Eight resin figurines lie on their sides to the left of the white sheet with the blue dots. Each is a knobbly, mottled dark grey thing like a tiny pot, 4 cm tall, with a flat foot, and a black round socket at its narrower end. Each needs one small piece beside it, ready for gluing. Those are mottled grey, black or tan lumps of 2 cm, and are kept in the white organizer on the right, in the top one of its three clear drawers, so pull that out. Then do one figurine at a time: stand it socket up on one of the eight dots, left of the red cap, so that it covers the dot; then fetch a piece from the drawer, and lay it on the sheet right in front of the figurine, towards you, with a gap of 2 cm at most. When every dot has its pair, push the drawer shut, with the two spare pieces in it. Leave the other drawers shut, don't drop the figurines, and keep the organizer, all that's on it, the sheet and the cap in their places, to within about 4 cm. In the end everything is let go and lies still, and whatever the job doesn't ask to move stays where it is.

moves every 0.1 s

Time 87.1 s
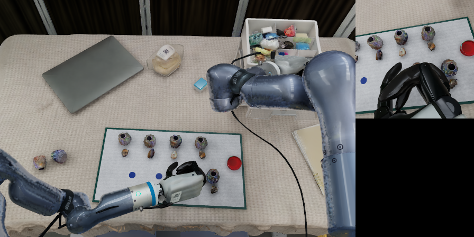C561 R569669367508599494555500584015e557588311 L506698323502577563598510485052e413629295

R488481494499492498490 L478492503495496498500
R480482491499482497490 L466493505490490495500
R474488488499474496490 L460496506485485492500
R473495485498470494490 L456499506481481489500
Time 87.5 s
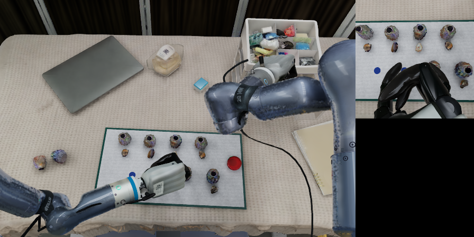C561 R560664362515599496529500596015e559582310 L492696325501588548600499500052e405624292

R473497486499467493490 L453499507480480488500
R472500485499467493490 L452499507481481487500
R472502483500467494490 L450499508481481487500
R472505481501467495490 L449499508482481487500
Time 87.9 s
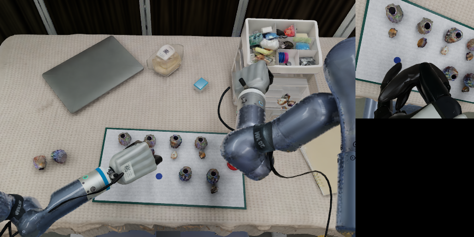C561 R548664356524597505482499598015e561579309 L473696328510597520594484530052e396617287

R473508479501467495490 L449499508482482487500
R471512476501467496490 L448499508482482488500
R471515474501467497490 L447499508482482489500
R471521470501469498490 L446500508482482489500
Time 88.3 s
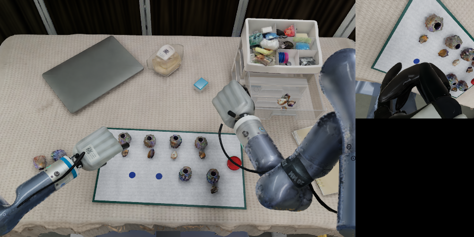C561 R536669347524595519438499579015e564585310 L452696331527596496579480558052e389608283

R471524467500470499490 L446500508482482489500
R468530462497473501490 L447499508481482489500
R468532461496476503490e505531500 L448500508481483489500
R465535458493483505490e500534499 L449501508482483489500
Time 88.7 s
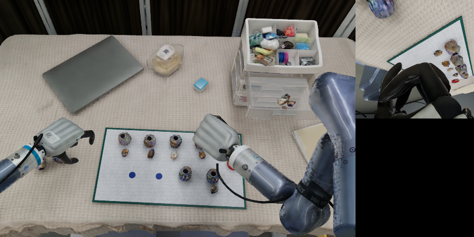C561 R523681332513597523414500552015e565596310 L431696334548585479556488582052e387599281

R466535458490489505490 L452502506482483489500
R465538459488495506490 L456505505485486491500
R467540461486499507490 L458508506489489493500
R474542469488501507490 L472516503494494496500
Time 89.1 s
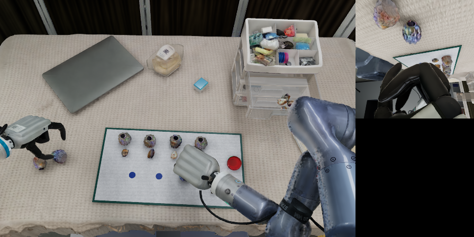C561 R510696316503600507411500546015e562610309 L413698337564573475538499593052e387598282

R481541479491501505490 L485522499
R490537489495501502490 L497515496
R496531495 L500506498
R499517498 L502501499
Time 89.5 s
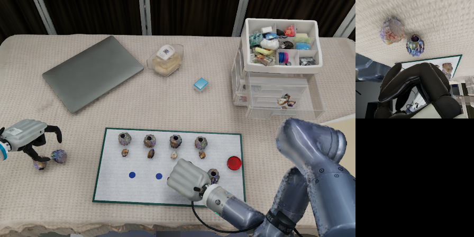C561 R506710312501600500412500547015e560621305 L410703337564573474537500593052e388604281

R499506498 L502501499
L502501499
L502501499
L502501499
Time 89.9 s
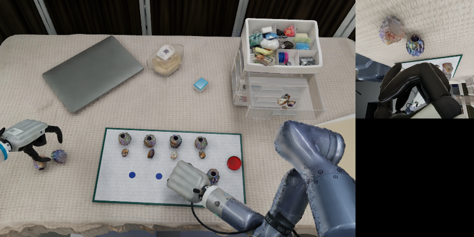C561 R506710312501600500412500547015e559622305 L410703337564572474538500593052e388605281

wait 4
R500507501 L500509500500500499500
R500515501 L500518500
R501515499 L501524498
R501511498 L501524498
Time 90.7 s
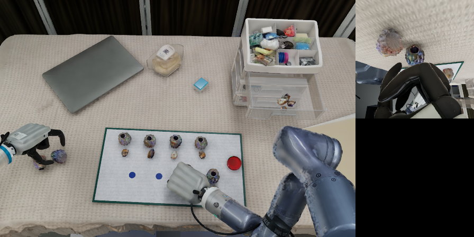C561 R506715312500600500412500547015e559625303 L410710337565572475537499593052e389612281

R500505499500500500528 L500518498
R500502500500500500528 L501512498
R500500500500500500518 L500505500500500500481
R501500500500500500505 L500502499499500500481
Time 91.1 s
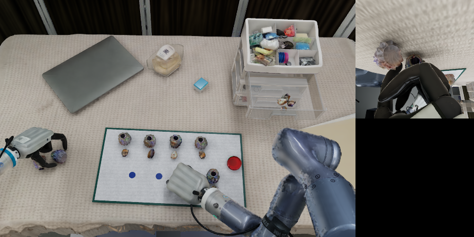C561 R506716312500600500412500547031e559625303 L411714337565572474537499593043e391617280

R501487500e508491504 L499501500499500500482
R501474500e509482508 L499501500500500500493
R500464502 L500500501500500500471
R501460502 L500500500500500500471
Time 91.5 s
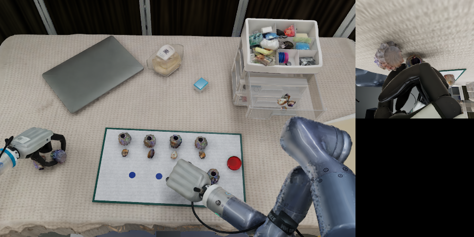C561 R506705311500600500412500547032e562620305 L410715337565571474537500593034e391616280

R501474502 L500489500500500500471
R501491502 L500479500
L497468503
L497465503
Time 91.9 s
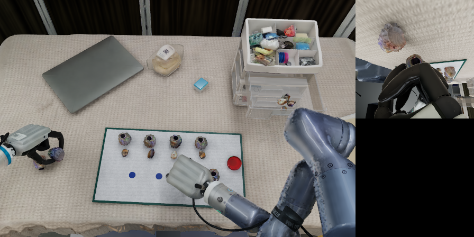C561 R506701312500600500412500547032e562616307 L411706335565571473538500593034e388608281

L497478504
L497492504
hold
hold
R505489505498501501500 L507491500501502503490
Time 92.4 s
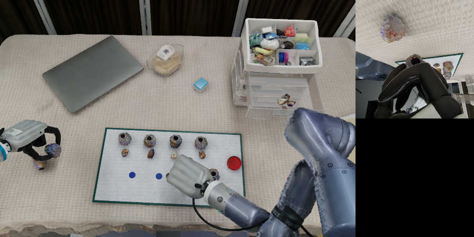C561 R506700312500600499412500547032e563613307 L411702336564572473538500592034e388602281

R511478509497503501500 L515482498502505505490
R523470519492508502500 L528482499507510510490
R531469523487513505500 L535489497510515516490
R540466532487517505500 L544494495511518517490
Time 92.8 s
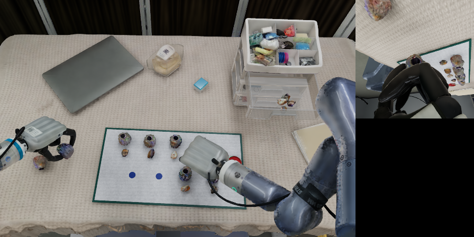C561 R516689318492598484420503559032e571595308 L423697334543586472555499583033e388594283

R542466533486519506500 L543496496513519518490
R543465535488519505500 L546497494515518516490
R545465535490519504500 L547498493516518515490
R546466536492519503496 L548500492517519513490
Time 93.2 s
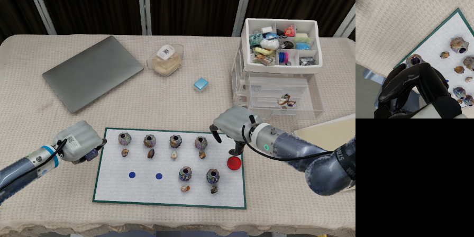C561 R532676331476592470439510579032e580569299 L441696331511599487578499563033e390596285

R548467537494519501500 L547499493518519512490
R549471537496520498500 L547499493520519510490
R550476538498519496500 L548500492520519508490
R551483538498519493500 L548501491521520508490
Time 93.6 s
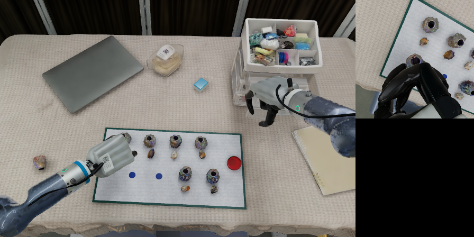C561 R549666344469591471460515591032e582556289 L458696329496599514591498540034e393607288

R553489538498519490500 L547502490522520507490
R549495537498518489500 L547503491523520504490
R548500536498516488500 L547506491523520503490
R541509531498512489500 L541512491520517501490
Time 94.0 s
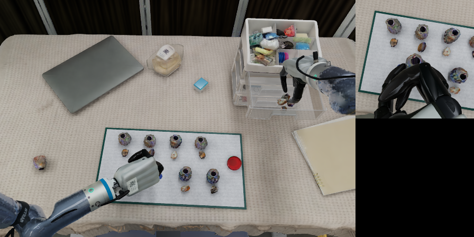C561 R573664361478595477491522597032e572554293 L478698326497587550600498509034e401623289

R535516527498509491500 L537517492517515500490
R521525515498505495500 L523523494510509500490
R510529507499502498500 L513526496504505499490
R503520500 L504516498
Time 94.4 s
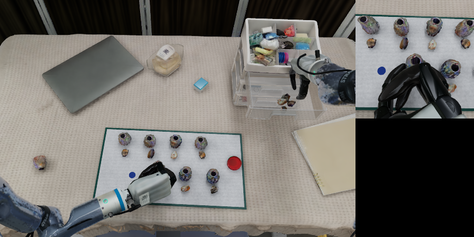C561 R581672367483596476498524597032e568562300 L486707324504580560600497497034e409635287

R501507499 L502504498
hold
hold
hold
R500508500500505500500 L500504501504503501490
